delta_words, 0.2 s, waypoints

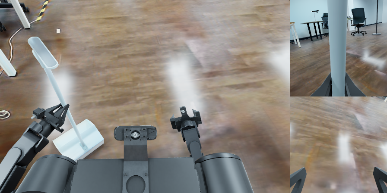R 208 843 564, -1 37 93, 95 -29 13, 99. L -310 622 452, 48 -10 87, 87 11 -47, 16. Camera 1151, 1 78 63, 100 -1 0

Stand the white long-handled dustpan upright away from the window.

R right 0 close 1 L right 7 up 28 near 4 tipaway 2 cw 1 close 16
